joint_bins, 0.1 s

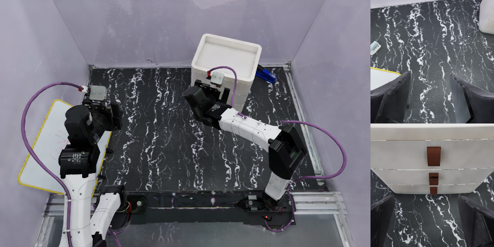R joints 47 102 81 -20 61 37, 401 -79 212, 90 -33 -30, -35 -94 -1, 84. L joints 1 42 63 -39 9 3, 251 286 323, 94 -14 -31, -14 -99 0, 54. Camera -178 32 975, 50 0 -87, -1 -100 -1

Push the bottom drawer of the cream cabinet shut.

128 128 128 129 128 127 235 128 128 128 128 128 128 152
